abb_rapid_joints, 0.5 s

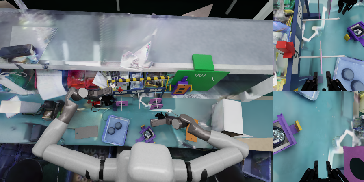R joints 67 70 -90 -131 17 36 33, 330 -112 119, 29 44 -85, 93 8 37, 17. L joints -74 73 72 -100 -42 24 -69, 413 207 243, 8 -67 -73, -99 -11 -1, 20. Camera 77 54 1222, 39 -1 -92, 2 -100 2
T_ROB_R: MoveAbsJ [67.4,70.4,-90.4,-131.3,16.8,35.6,32.7], vmax, fine, tool0;
T_ROB_R: g_MoveTo 16.9;
T_ROB_L: MoveAbsJ [-74.2,73.3,72.4,-99.5,-41.6,23.5,-69.3], vmax, fine, tool0;
T_ROB_L: g_MoveTo 19.5;

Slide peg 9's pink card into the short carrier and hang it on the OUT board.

T_ROB_R: MoveAbsJ [76.1,32.9,-96.9,-114.9,5.8,49.1,63.8], vmax, fine, tool0;
T_ROB_R: g_MoveTo 17.3;
T_ROB_L: g_MoveTo 20.4;
